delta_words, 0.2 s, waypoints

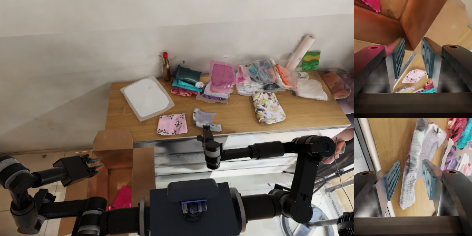R 146 997 549, 2 60 80, 2 -80 60, 31. L -374 835 292, 17 87 46, -55 -31 78, 23. Camera 1345, -2 84 54, 100 2 0

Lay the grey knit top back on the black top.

R down 3 away 3 tipaway 0 open 2 L open 2
